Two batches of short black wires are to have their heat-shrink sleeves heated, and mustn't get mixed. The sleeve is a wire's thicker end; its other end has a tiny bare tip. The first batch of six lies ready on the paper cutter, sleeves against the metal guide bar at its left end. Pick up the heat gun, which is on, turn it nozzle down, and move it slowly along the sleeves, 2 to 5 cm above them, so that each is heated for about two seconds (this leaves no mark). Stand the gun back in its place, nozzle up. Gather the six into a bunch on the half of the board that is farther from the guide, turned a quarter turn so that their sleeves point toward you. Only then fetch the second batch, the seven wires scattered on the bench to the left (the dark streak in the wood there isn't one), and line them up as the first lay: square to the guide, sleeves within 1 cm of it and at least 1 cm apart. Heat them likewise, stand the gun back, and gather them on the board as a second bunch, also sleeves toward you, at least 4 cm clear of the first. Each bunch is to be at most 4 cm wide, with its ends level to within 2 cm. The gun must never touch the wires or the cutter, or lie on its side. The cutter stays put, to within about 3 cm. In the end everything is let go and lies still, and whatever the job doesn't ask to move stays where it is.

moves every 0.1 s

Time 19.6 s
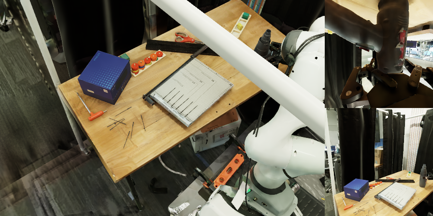C557 R607775506409520537462500407082e617676416

hold
R499498499
R499498499
R499498499
R499498499
R499498499
R500498499
R500498499
R500498499
R500498499
R500498499
R500498499
R500498499
R500498499
R500498499500500501460
R499499499499500501460
R499499499499500501460
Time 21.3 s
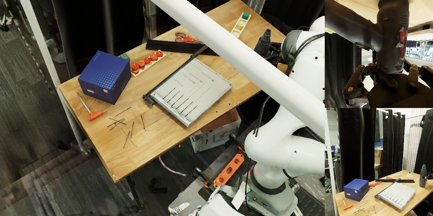C557 R607774506409520537462500407069e617676416

R500500499499500500460
R500500499499500500460
R500500499499500500460
R500500499499500500460
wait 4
R500476499495499502490
R499452498491498504490
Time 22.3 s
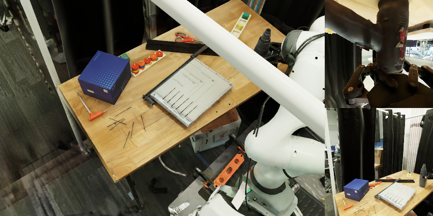C557 R607774506409520537462499407068e617675416

R499436497481495507490
R498424497474493510490
R496420497469491512490
R495423496467490512490
R491429493465490512490
